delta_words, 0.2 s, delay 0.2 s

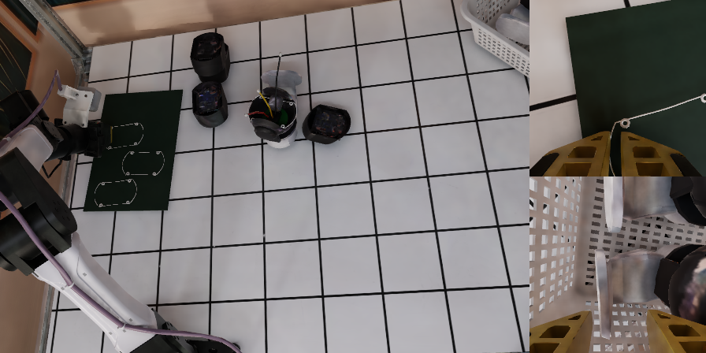R 421 760 450, -6 95 29, 63 -19 75, 34. L -522 861 490, 14 82 56, 97 0 -25, 4. Camera 877, -19 91 38, 98 20 0

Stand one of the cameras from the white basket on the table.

R left 4 down 34 near 3 tipnear 4 ccw 1 tipleft 2 close 1 L left 3 up 30 away 3 tipaway 3 tipleft 2 close 4
